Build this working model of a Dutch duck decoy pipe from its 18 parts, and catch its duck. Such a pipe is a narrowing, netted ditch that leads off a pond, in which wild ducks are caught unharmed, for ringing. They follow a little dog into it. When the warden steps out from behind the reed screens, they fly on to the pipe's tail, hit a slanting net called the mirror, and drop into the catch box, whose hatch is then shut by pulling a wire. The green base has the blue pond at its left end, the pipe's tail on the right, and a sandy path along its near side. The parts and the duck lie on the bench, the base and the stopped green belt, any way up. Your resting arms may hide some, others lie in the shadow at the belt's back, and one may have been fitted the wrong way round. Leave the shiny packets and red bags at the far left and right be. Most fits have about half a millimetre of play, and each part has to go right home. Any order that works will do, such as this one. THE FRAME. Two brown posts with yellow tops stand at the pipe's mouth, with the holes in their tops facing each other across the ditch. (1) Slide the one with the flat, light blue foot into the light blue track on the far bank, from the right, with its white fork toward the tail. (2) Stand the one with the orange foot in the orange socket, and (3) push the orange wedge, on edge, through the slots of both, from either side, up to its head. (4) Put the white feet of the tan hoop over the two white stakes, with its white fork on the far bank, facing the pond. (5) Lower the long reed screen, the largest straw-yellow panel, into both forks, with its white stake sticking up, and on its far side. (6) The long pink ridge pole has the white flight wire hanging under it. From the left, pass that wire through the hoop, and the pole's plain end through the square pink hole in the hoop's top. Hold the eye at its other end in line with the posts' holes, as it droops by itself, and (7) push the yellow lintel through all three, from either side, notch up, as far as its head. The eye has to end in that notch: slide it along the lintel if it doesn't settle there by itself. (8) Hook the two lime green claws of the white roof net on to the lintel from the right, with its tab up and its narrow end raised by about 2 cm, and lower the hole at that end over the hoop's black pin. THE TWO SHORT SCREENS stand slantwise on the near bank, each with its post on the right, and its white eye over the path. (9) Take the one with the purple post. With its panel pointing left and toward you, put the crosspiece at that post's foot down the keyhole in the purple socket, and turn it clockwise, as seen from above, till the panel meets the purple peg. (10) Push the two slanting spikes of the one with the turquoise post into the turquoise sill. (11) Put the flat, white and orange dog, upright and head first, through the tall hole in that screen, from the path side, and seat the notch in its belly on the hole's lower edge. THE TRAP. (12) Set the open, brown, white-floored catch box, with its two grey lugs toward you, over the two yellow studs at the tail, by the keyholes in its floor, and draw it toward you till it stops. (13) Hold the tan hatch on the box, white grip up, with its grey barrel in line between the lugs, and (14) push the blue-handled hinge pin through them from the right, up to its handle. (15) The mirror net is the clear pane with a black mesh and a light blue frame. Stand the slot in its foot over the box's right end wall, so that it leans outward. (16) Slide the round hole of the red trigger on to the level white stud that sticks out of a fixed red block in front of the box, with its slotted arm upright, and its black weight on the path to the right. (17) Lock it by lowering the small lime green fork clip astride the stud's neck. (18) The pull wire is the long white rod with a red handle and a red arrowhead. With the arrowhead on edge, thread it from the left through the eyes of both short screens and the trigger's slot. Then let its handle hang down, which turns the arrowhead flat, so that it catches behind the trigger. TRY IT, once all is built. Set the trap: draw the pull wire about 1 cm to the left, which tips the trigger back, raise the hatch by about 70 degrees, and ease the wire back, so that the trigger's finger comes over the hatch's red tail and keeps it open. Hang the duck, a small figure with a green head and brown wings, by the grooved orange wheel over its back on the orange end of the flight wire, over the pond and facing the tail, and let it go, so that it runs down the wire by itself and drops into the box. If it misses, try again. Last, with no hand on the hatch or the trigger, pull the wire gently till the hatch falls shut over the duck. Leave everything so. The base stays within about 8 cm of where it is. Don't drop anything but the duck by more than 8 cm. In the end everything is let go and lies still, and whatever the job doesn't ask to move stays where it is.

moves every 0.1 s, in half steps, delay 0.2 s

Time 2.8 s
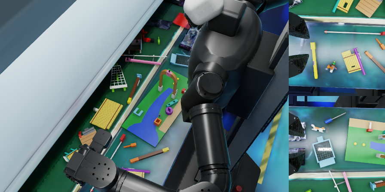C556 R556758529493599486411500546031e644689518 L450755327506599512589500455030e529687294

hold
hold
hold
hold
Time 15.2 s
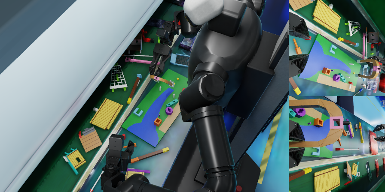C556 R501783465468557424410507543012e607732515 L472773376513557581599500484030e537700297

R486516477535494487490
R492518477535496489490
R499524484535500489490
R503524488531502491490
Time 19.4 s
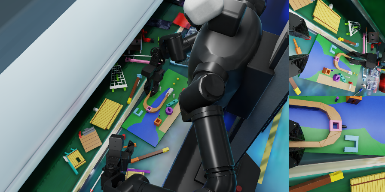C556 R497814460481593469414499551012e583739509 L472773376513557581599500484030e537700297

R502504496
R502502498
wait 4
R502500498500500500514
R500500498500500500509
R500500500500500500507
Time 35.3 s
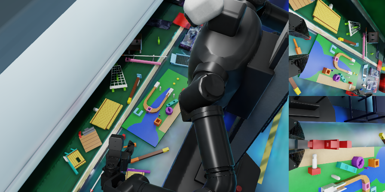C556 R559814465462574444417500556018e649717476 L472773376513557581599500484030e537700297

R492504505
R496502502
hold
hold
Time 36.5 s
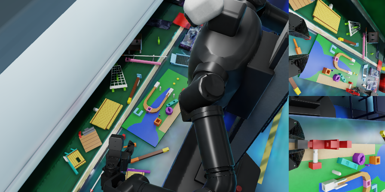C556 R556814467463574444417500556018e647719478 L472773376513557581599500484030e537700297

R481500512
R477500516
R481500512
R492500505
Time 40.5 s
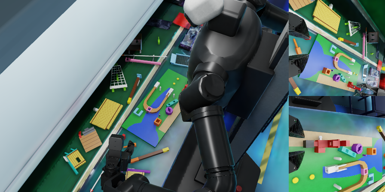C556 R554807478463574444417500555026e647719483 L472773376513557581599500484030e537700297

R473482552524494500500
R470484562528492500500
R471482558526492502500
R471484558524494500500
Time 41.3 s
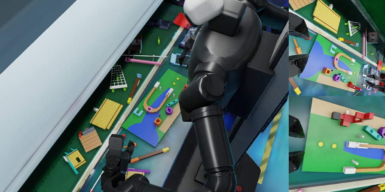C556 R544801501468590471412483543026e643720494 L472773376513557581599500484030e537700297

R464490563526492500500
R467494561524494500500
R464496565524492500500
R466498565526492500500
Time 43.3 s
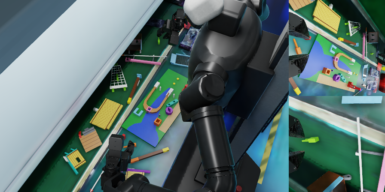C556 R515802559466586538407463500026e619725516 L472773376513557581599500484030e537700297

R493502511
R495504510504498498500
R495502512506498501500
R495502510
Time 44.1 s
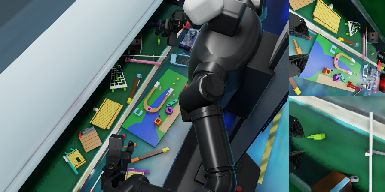C556 R513803564465583543407463496026e617726517 L472773376513557581599500484030e537700297

hold
R500512502495500488500
R500524504488500475500
R495522508487500471500
R493520507488500473500
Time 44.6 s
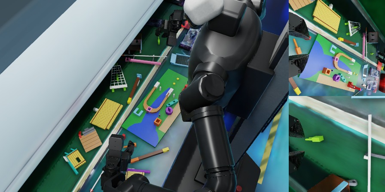C556 R514805563471587541405470497026e613726518 L472773376513557581599500484030e537700297

R492522505486500473500
R493524505487502471500
R491522509492502481500
R492522505495500490500
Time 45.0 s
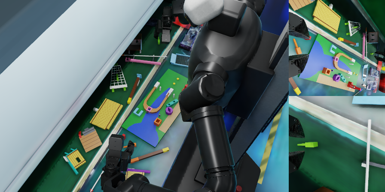C556 R514811564491594532400491499026e601728522 L472773376513557581599500484030e537700297

R500520502497500494500
R500514500496500496500
R500512502
R498512502
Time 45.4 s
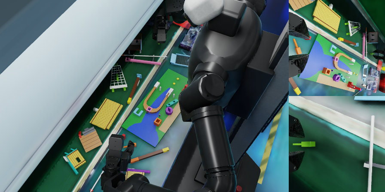C556 R513815565498596529400499500026e593729523 L472773376513557581599500484030e537700297

R498512500
R500512500
R500512500
R500508500
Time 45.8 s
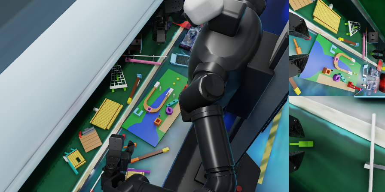C556 R513817566499596528400499500026e591729522 L472773376513557581599500484030e537700297

hold
hold
R500500500500500500486
R500500500500500498486
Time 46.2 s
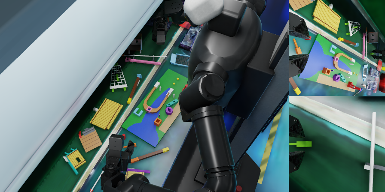C556 R513818566499596528400499500026e590729522 L472773376513557581599500484030e537700297

R500500500500500500489
R500500500500500500495
hold
hold
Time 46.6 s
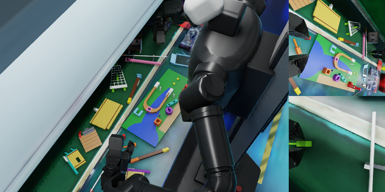C556 R513818566499596528400499500013e590729522 L472773376513557581599500484030e537700297

hold
hold
R500500500500500500489
R500500500500500500489
R500500500500500500491
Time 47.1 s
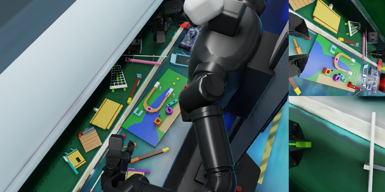C556 R513818566499596528400499500011e590729522 L472773376513557581599500484030e537700297

R500500500500500500491
R500500500500500500491
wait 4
R505472490496502502491
R508446481494504503491
R513448463487508507491
R521466442479512510491
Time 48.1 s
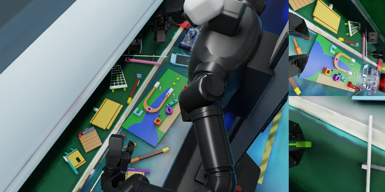C556 R514815564499597526400499501011e592729522 L472773376513557581599500484030e537700297

R525478442479512508491
R529480444481510508491
R532482439479512510491
R531484441479512508491
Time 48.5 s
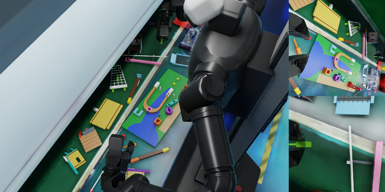C556 R517807554495599513401494509011e601728522 L472773376513557581599500484030e537700297

R533488441479510508491
R536488437479510510491
R535490439479510510491
R536492437479510510491
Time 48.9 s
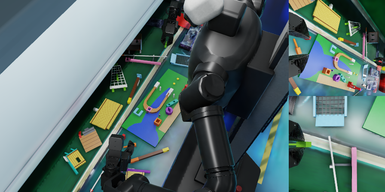C556 R523804542489599499402489519011e611728518 L472773376513557581599500484030e537700297

R538494437479512510491
R540496437479510510491
R542496437477510510491
R544496438477510510491
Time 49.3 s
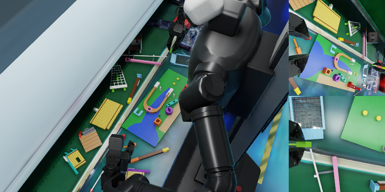C556 R530802529481597485405485528011e623727511 L472773376513557581599500484030e537700297

R543498440479510510491
R543498440479510510491
R544498438477508510491
R543498440477508510491
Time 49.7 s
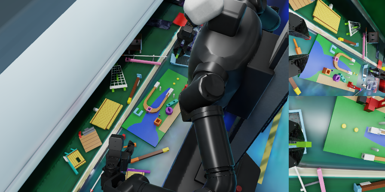C556 R538802517472592472408483536011e633726501 L472773376513557581599500484030e537700297

R545498440477508510491
R547498440477510510491
R545500444477510508491
R545500444477508510491
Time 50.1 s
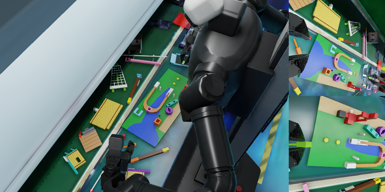C556 R545800504463583459412482544011e641723492 L472773376513557581599500484030e537700297

R543498442475506512491
R541500449477506508491
R539498447475506508491
R537494439471506511491
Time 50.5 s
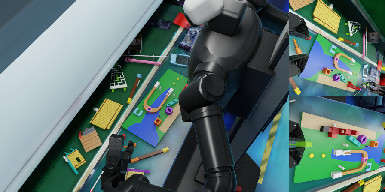C556 R554800493454572448415483550011e646719484 L472773376513557581599500484030e537700297

R532500451477506508491
R524500450475504508491
R519492439467502511491
R506500432461500511491
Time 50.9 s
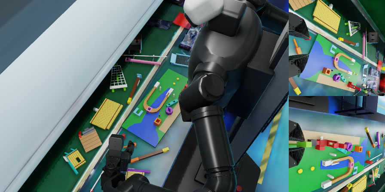C556 R560798482448559438418486556011e648718480 L472773376513557581599500484030e537700297

R489504439465498509491
R487504461477498506491
R482508474486498503491
R476510480488496501491
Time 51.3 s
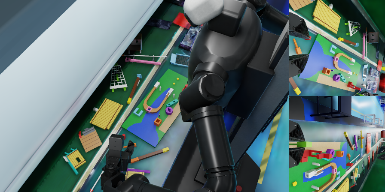C556 R560798471444539427419494558011e644722481 L472773376513557581599500484030e537700297

R472510481488496503491
R477508486490498503491
R481506486492500501491
R485504489
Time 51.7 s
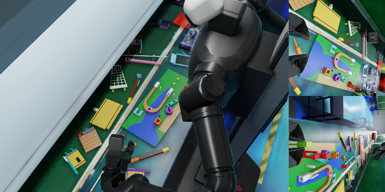C556 R556800467445532423418497557011e640727482 L472773376513557581599500484030e537700297

R489504491496498502491
R491504491496498502491
R489502491494500501491
R491502491
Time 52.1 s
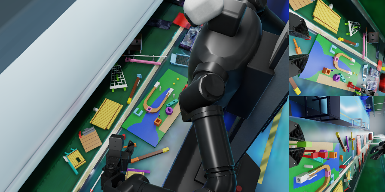C556 R554801465446529421417499556011e637730482 L472773376513557581599500484030e537700297

R491502491496498500491
R495502493
R496500498
hold
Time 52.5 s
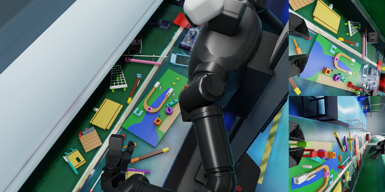C556 R552802464446527420417500556011e635731482 L472773376513557581599500484030e537700297

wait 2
R494502495
R490504495
R490506495
R490506495502502500491
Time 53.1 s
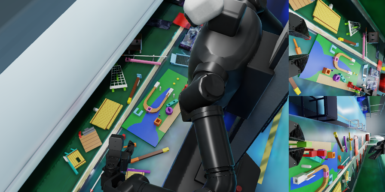C556 R552802464447527420417500556011e635732482 L472773376513557581599500484030e537700297

R490506495
R490504495
R492502497
R496502500
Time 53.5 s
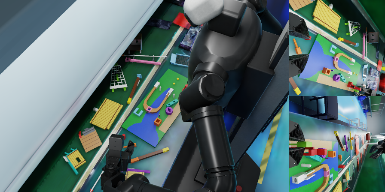C556 R550803463446527420417500556011e634733481 L472773376513557581599500484030e537700297

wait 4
R498500498
R498502496500500498491
hold
hold
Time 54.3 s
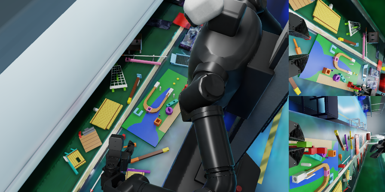C556 R549803463446528420417500556011e633733481 L472773376513557581599500484030e537700297

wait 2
R500502500
R500504500502500498491
R500508500
R500512502
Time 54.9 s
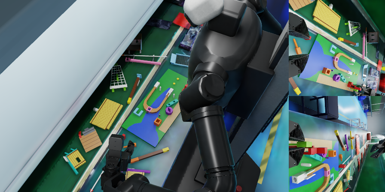C556 R549804462446528421417501556011e633733481 L472773376513557581599500484030e537700297

R500514504
R500512502
R500510500
R500510500
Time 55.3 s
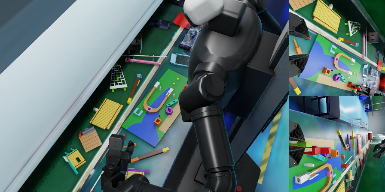C556 R549806463446529421417501556011e632734481 L472773376513557581599500484030e537700297

R500510500
R500510500
R500506500
hold
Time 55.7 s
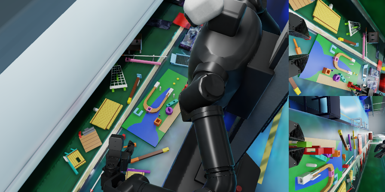C556 R549808463446529421417501556011e631735481 L472773376513557581599500484030e537700297

hold
hold
R500502500500500500514
R500500500500500500510
R500500500500500500508
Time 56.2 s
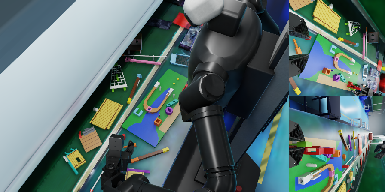C556 R549808462446529421417500556011e630735481 L472773376513557581599500484030e537700297

hold
hold
hold
R509494513
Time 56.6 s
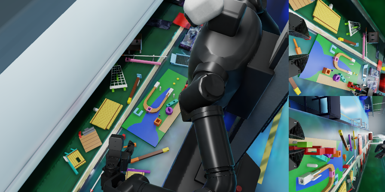C556 R549808462446529421417500556019e630735482 L472773376513557581599500484030e537700297

R516490523
R518492528
R511496517
R509498513
R511496513
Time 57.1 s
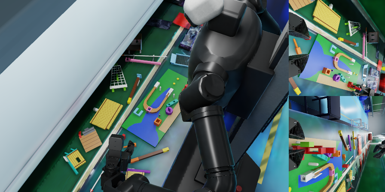C556 R551807466446529421417500556019e631734483 L472773376513557581599500484030e537700297

R511496515
R509496513
R509498513
R509498513
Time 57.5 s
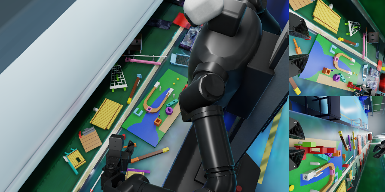C556 R553806468446529421417500556019e632734484 L472773376513557581599500484030e537700297

R507498513
R505498510
R505498507
R504500504
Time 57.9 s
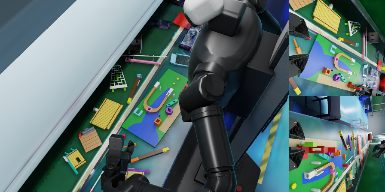C556 R554805470446529421417500556019e632733485 L472773376513557581599500484030e537700297

hold
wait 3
R489492515516498499500
R476484526532498497500
R469480535540498498500
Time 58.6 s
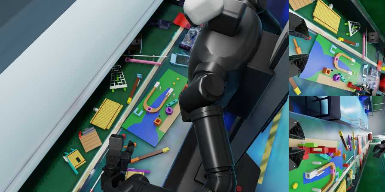C556 R554805471447530421417500556019e633732485 L472773376513557581599500484030e537700297

R471482534540496500500
R467484537540496500500
R464486541540498498500
R462488543540500498500
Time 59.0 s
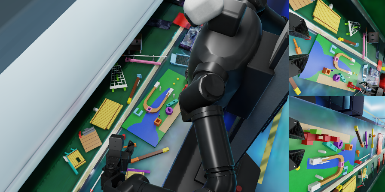C556 R548803478449552431416487553019e639727485 L472773376513557581599500484030e537700297

R458488542540500498500
R456490544540500498500
R454490546540500498500
R452490548539500495500
